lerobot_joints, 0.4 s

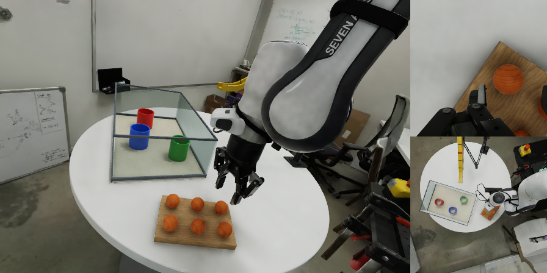R joints 18 33 -6 -139 17 172 -76, 457 74 78, 0 0 -100, -96 29 0, 53. Camera 342 450 397, 45 -78 -44, -77 -58 25
{"j1.pos": 18.3, "j2.pos": 32.6, "j3.pos": -6.3, "j4.pos": -138.9, "j5.pos": 17.0, "j6.pos": 171.6, "j7.pos": -76.2, "grip.pos": 61}

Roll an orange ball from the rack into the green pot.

{"j1.pos": 16.0, "j2.pos": 38.5, "j3.pos": -4.0, "j4.pos": -136.1, "j5.pos": 17.4, "j6.pos": 174.7, "j7.pos": -77.1, "grip.pos": 60}
